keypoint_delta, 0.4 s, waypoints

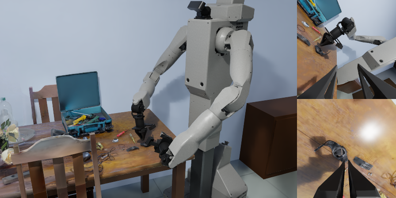R -38 835 1536, 15 98 -9, -53 0 -85, 8. L 70 717 1341, -16 -12 98, 46 -89 -3, 52. Base. Head -23 60. Camera 894, 0 34 94, 100 0 0

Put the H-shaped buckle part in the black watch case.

R446500491502500502492501498 L499501501503495498499503500 B500500500 E500499
